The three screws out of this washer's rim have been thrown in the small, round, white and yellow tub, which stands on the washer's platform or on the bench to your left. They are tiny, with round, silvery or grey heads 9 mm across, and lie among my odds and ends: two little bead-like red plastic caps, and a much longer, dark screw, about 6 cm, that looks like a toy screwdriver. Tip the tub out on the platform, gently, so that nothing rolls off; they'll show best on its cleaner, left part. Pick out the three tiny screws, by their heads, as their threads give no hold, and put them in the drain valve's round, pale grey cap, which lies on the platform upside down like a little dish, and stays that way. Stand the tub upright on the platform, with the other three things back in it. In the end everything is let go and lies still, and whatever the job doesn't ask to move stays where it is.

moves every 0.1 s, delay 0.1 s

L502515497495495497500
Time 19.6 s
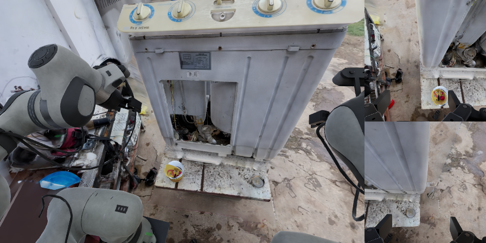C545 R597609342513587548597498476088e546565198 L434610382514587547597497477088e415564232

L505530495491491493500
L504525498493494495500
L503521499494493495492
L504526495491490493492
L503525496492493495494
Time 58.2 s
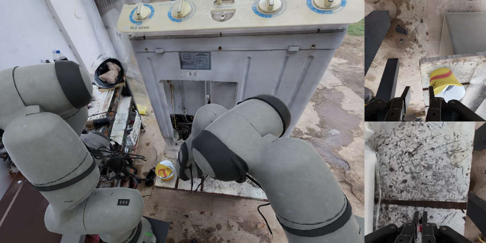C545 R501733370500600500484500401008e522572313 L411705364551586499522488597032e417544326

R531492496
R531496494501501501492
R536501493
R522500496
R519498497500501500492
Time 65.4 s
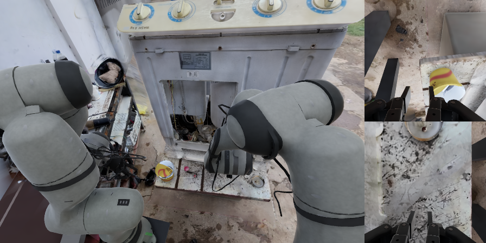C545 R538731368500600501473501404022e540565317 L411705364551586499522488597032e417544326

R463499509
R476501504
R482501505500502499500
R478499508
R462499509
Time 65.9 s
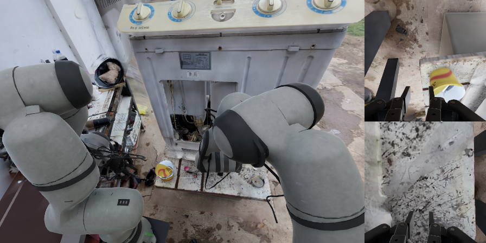C545 R525731372500600500471500404026e532567315 L411705364551586499522488597032e417544326

R476501503
R483501505500501499505
R478499508500501500505
R462499509
R476501504
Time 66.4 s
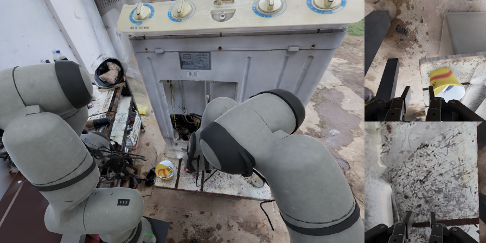C545 R512730376500600501471501404031e526570314 L411705364551586499522488597032e417544326

R482501505499501499500
R477499508
R463499509499501500500
R477501504
R482501505
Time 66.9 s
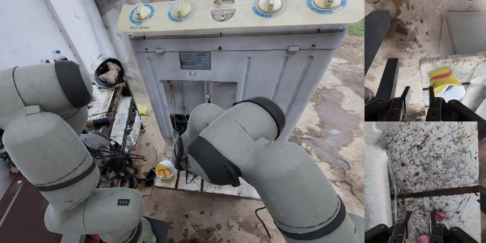C545 R495731379500600500470500405031e517574311 L411705364551586499522488597032e417544326

R477499508500501500500
R467499509
R477501504
R487503504500501499506
R488504505500501499506
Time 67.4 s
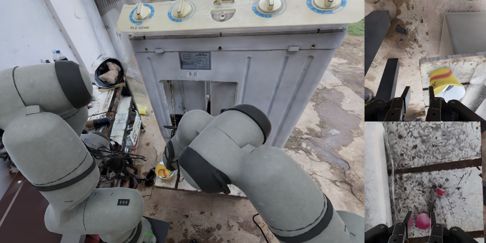C545 R484731383500600501469500405032e512579310 L411705364551586499522488597032e417544326

R486505504
R488505502
R492503502
R494502502
R494502502
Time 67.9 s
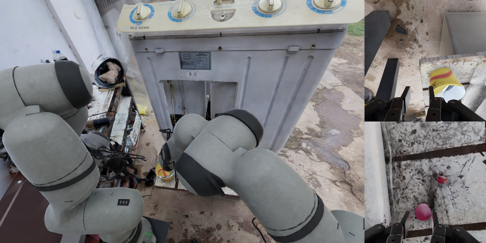C545 R478734384500600501468501405037e510582310 L411705364551586499522488597032e417544326

R493502501
R493502501
R495502501
R498500501
hold
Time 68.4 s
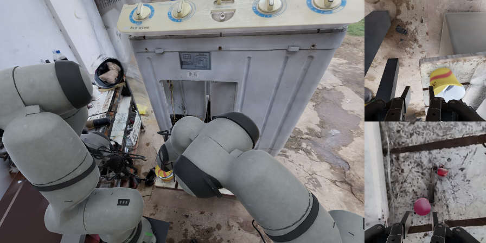C545 R475735385500600501468501405037e508585311 L411705364551586499522488597032e417544326

hold
hold
hold
R502502499
R505506498
R504506499
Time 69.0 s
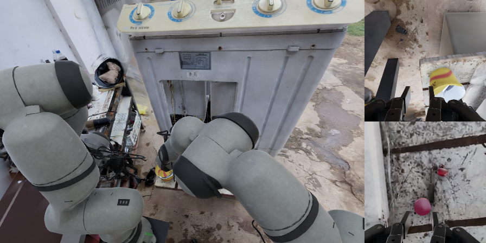C545 R475735385501600500468501405037e508585311 L411705364551586499522488597032e417544326

R501507500
R498507500
R499509501
R499508502
R499506501
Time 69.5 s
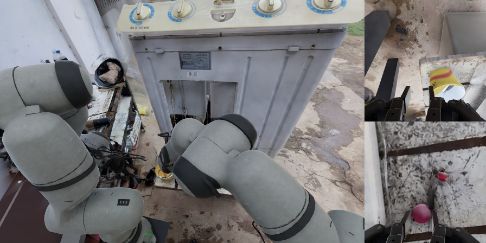C545 R477739385501600500468501405037e508587312 L411705364551586499522488597032e417544326

R498505500
R498504500500501501463
R499503501500501501463
R499501501500500501466
R499501500500500500475
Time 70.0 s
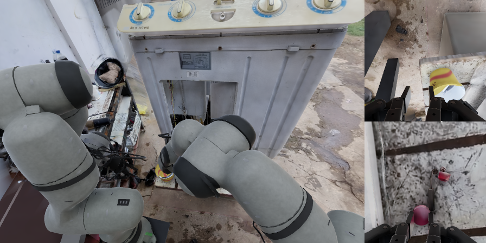C545 R476740385501600500468501405024e508588312 L411705364551586499522488597032e417544326

R499501500500500500477
R499501500500500500477
R500501501500500500477
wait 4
R498484499
R496466498
R492448496500499500490
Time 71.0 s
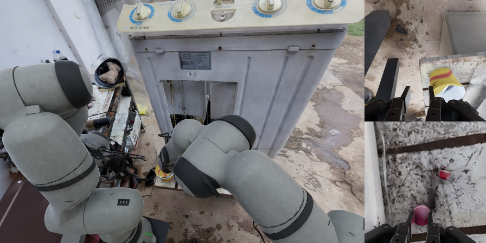C545 R476740385501600501468501405023e508588312 L411705364551586499522488597032e417544326

R492443494
R480458492500499499490
R468470489500498499490
R461488488
R466496490
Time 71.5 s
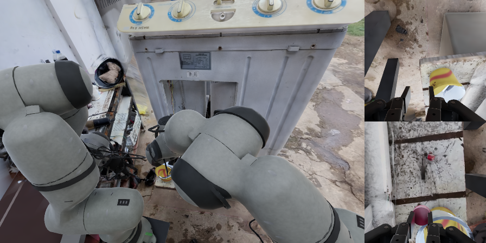C545 R463716382500600500470500404023e508574303 L411705364551586499522488597032e417544326

R470501493
R470507494500499500490
R470514492
R476518494
R487518498
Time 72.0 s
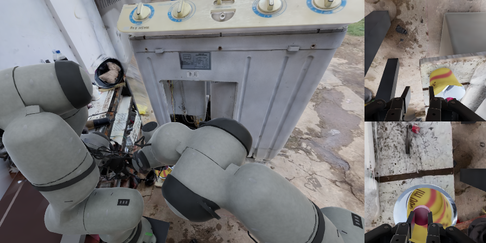C545 R448719378500600500472500404023e503580300 L411705364551586499522488597032e417544326

R496515501
R501515502
R498513501
R497509500
R498507500
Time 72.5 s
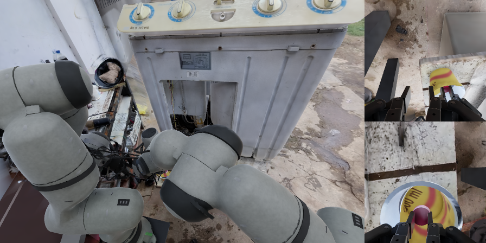C545 R446728377501600500471501404023e500587302 L411705364551586499522488597032e417544326

R499506500
R498506500
R498505500
R498503501
R499501501
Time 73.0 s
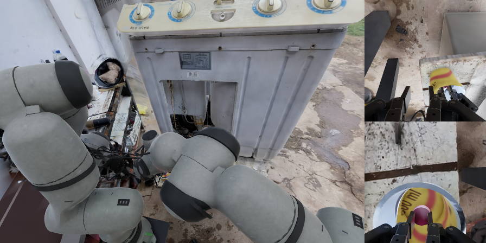C545 R446732377501600500471501404023e499590303 L411705364551586499522488597032e417544326

R498501500
R499501500500500500514
R498501500500500500507
R499499501500500501507
R499498500
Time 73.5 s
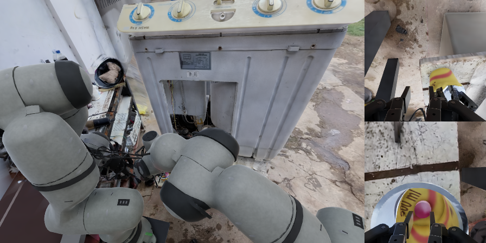C545 R445733377501600500471501404029e499591303 L411705364551586499522488597032e417544326

hold
R499498499
hold
hold
hold
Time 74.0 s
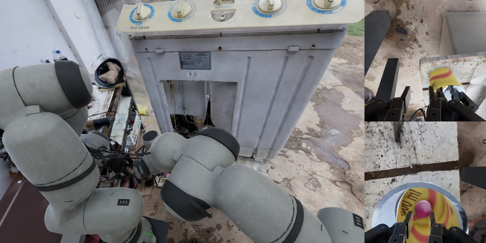C545 R445733377500600500471500404029e499591303 L411705364551586499522488597032e417544326

hold
R500483500
R500466500
R509454500
R518457499499499498500
R529479501500499499495
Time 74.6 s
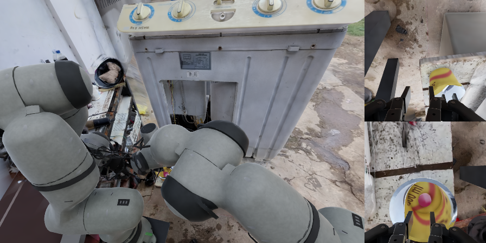C545 R445721378499600500471500404029e502582301 L411705364551586499522488597032e417544326

R534495502500499499495
R536503503
R534502503
R533500502500499501500
R533503502
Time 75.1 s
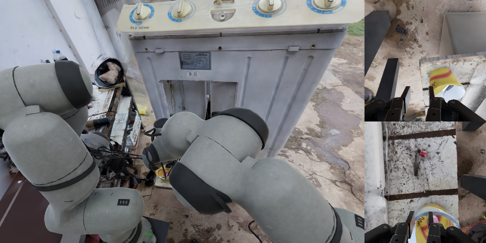C545 R464716378501600500473500404025e508573301 L411705364551586499522488597032e417544326

R527515502
R519523501500499500500
R515527501
R509517502
R505512502
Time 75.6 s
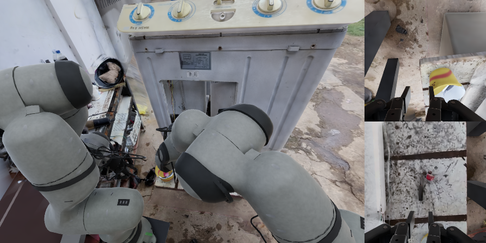C545 R477725379501600500474500403025e511574305 L411705364551586499522488597032e417544326

R503512501
R505516502500499500500
R505514503
R502509502
R501508501
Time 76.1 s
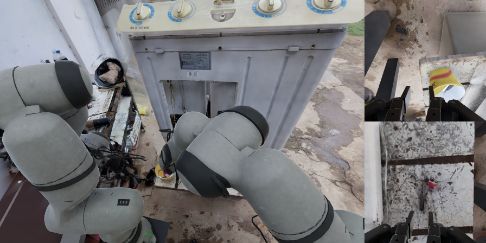C545 R479730379501600500475500403025e511577308 L411705364551586499522488597032e417544326

R501508501
R502508502
R502507502
R502507502
R500505501
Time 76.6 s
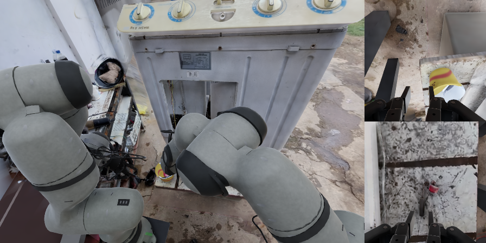C545 R481734379500600500475500403025e511580310 L411705364551586499522488597032e417544326

R499502501
hold
hold
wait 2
R503504500500502500500
R506508500500504500500
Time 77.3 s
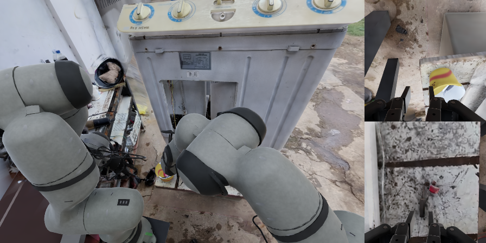C545 R481735379500600500475500403025e511580310 L411705364551586499522488597032e417544326

R504510500
R500509500
R498507500
R500507501
R500506501
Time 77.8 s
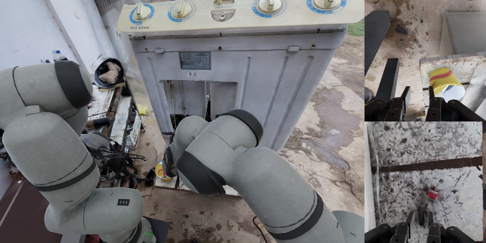C545 R482739379500600500472500404025e510583312 L411705364551586499522488597032e417544326

R499505501
R499505500
R499504500500499500475
R499502500500499500475
R499500501501500500478
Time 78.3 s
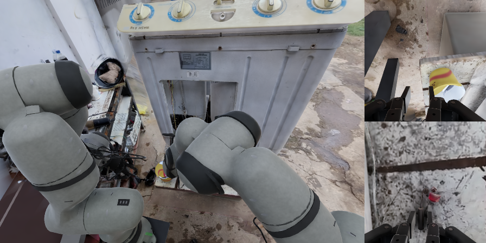C545 R482741379501600500472500404017e510585312 L411705364551586499522488597032e417544326

R500500500500500500488
R500500500500500500491
R500500500500500500491
R500500500500500500491
R495482499
R491464499500499500491
R485447497500498500491
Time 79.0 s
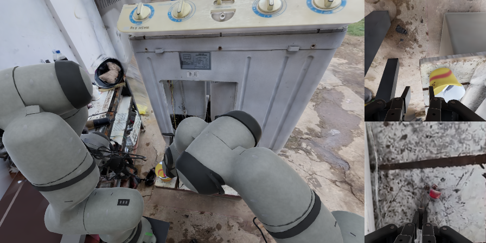C545 R480738379500600500473500404009e510583311 L411705364551586499522488597032e417544326

R483446497500498499491
R472459496500497499491
R462469496500497499491
R461487497
R466497499500499499491
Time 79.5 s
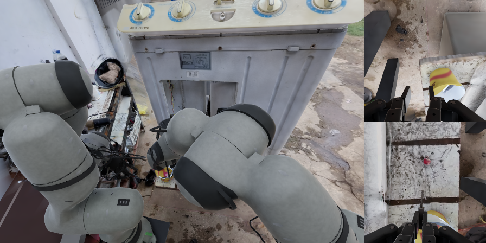C545 R467716378499600500478500403009e511571302 L411705364551586499522488597032e417544326

R468504500
R478501501500499499491
R479508499
R479517500500499500491
R473522499
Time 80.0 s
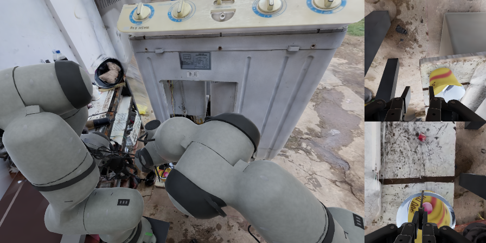C545 R451717377500600500480500402009e505577301 L411705364551586499522488597032e417544326

R484522500
R496519502
R502518502
R499515501
R497511500
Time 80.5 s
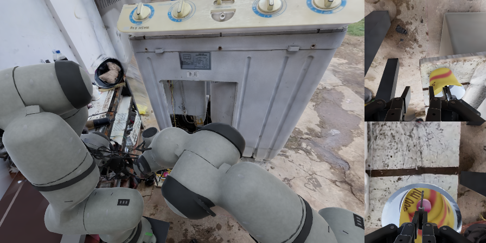C545 R446728377500600500480500402009e501587303 L411705364551586499522488597032e417544326

R498509501
R499508502
R499508501
R499507500
R499505500
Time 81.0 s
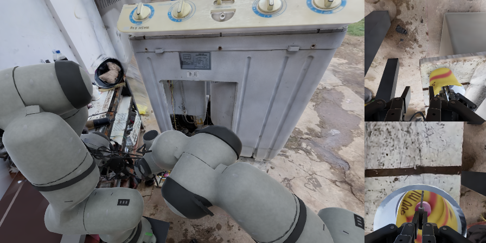C545 R446732377500600500480500402009e500590304 L411705364551586499522488597032e417544326

R499504501
R499503501
R499503501500499500514
R499502501500499500509
R498500501500500500509
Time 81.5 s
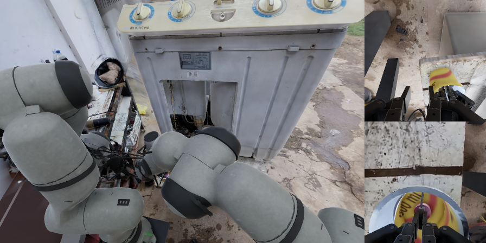C545 R446734377500600500481500402013e500591304 L411705364551586499522488597032e417544326

hold
hold
hold
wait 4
R501482500
R501463500
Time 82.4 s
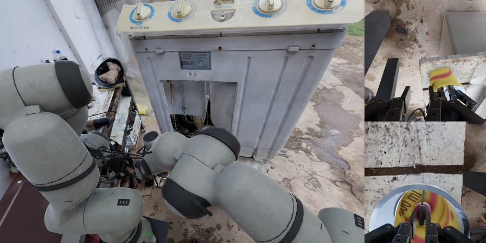C545 R446734377500600500481500402018e499592304 L411705364551586499522488597032e417544326

R509450497
R518452496500498500500
R530477496500498500506
R536494495500498500506
R537504496
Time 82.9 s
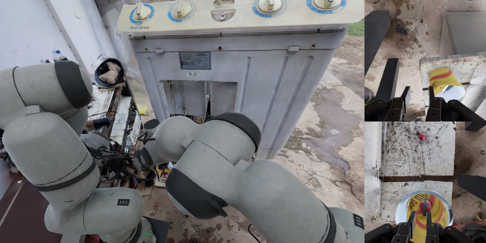C545 R454715376501600499482500402022e506575300 L411705364551586499522488597032e417544326

R521500496
R520499495500499501500
R526502495500498500500
R538506496501498500500
R523502498
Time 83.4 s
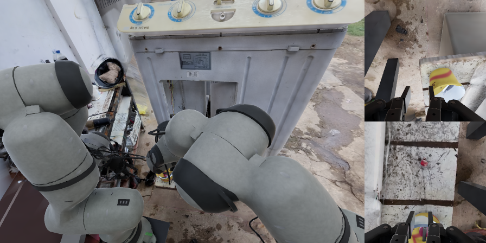C545 R469717375501600500485500401024e511570301 L411705364551586499522488597032e417544326

R514510496500499501500
R515521496499498501500
R523527498
R516517500
R508511498501498501500
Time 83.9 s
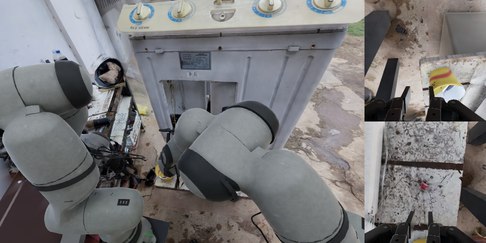C545 R480725373501600500487500401024e513571305 L411705364551586499522488597032e417544326

R506512496
R511515498
R509512500
R504507500
R503506498
